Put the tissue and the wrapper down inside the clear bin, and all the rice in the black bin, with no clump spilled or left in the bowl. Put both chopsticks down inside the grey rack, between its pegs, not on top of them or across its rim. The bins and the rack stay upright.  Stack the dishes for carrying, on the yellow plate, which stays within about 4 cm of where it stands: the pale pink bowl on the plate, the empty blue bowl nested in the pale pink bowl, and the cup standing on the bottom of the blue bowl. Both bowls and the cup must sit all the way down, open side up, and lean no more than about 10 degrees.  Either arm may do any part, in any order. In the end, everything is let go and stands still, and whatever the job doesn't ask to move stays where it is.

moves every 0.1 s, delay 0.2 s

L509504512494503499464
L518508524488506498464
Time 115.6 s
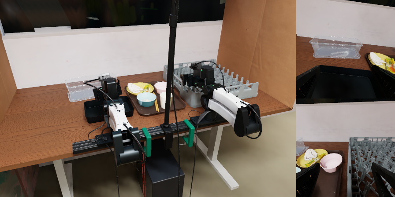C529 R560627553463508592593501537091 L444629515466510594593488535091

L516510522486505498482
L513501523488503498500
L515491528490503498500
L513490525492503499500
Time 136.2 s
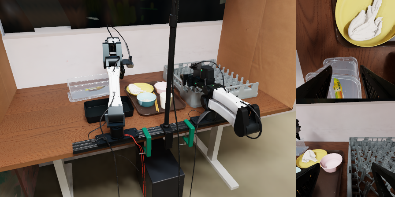C529 R560627553463508592593501537091 L460644584516595526526521406049

L544510499498504491500
L533508500498502492500
L528512499497502493500
L525515499497501493500
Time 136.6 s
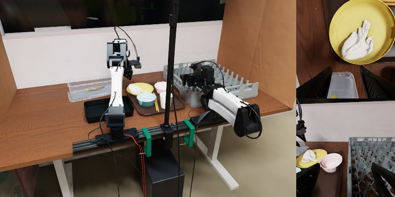C529 R560627553463508592593501537091 L473646584523594525521520404049

L525516499497502493500
L525515498496502494500
L522512498497501494500
L519510499498501495500
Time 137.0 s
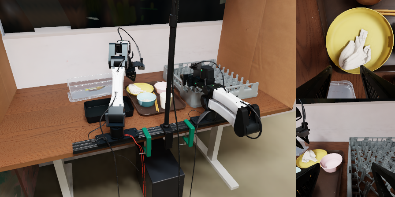C529 R560627553463508592593501537091 L479649584526594523519518404049

L517508499498500495500
L516508498497501495500
L516509498497501495500
L516510499497501495500
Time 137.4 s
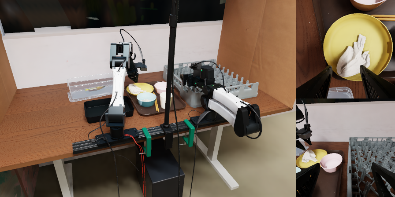C529 R560627553463508592593501537091 L483650584528594522518517403049

L514506499498500495500
L512504500499500496500
L510502500499499496500
L509503499499499496500
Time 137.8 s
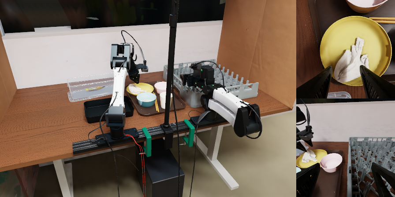C529 R560627553463508592593501537091 L485652584529594520517516403049

L508503499498500496500
L508503499498500496500
L507502499499500497500
L505500500
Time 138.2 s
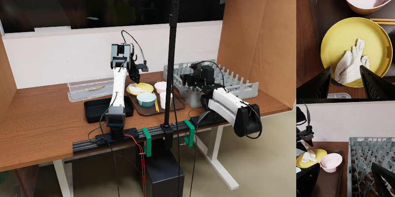C529 R560627553463508592593501537091 L485653584530593520517515403049

L503499500
hold
hold
hold
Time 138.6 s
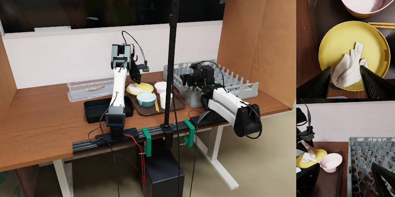C529 R560627553463508592593501537091 L487653584532593519518514403049

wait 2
L503504494498505502500
L507508488496510503500
L512517487495513504500
L513523491497514504500
L509519496499511504500
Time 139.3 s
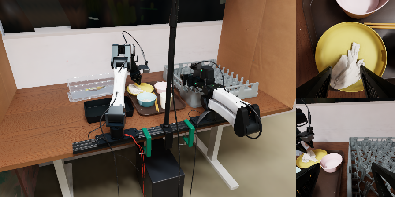C529 R560627553463508592593501537091 L489654581532593515514511402049

L505516499500507503500
L502516501501504503500
L501518501500503503500
L500519499499502503500
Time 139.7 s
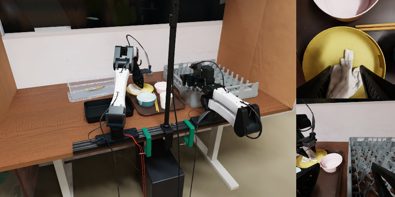C529 R560627553463508592593501537091 L493660580532594510505509401049

L499517499499502503500
L499515499499502503500
L499514500499501503500
L499515500500501503500
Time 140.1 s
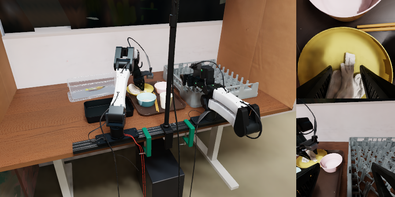C529 R560627553463508592593501537091 L494664580533594510504509400049

L499514499499501503500
L497511498499501503500
L497508499499501503500
L496506499499501503500
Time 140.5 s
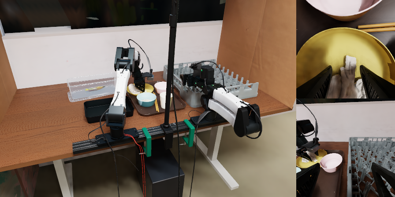C529 R560627553463508592593501537091 L495666580533594510503509400049

L496506500
L496505500
L496504500
L497502501
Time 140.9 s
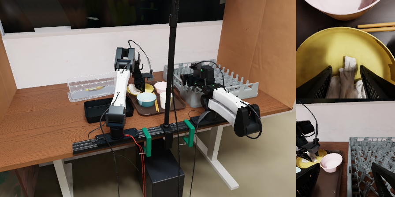C529 R560627553463508592593501537091 L495667580532594509503509400049

L498500502
L499499502
L500497502
L500498502
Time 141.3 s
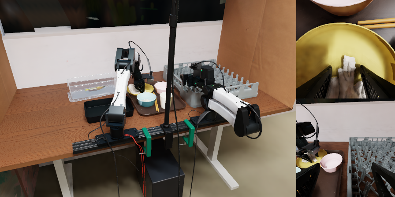C529 R560627553463508592593501537091 L494669580531595508502508400049

L501498502
L501498501
hold
hold
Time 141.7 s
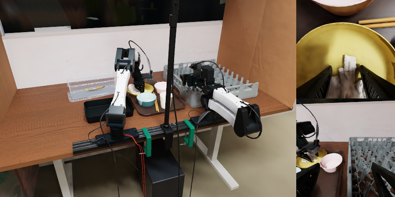C529 R560627553463508592593501537091 L494668580530595509502509400049

hold
L500500500500499500492
L500499500500499500492
L500499500500499500483
L500499499500499500483
L500499500500499500483
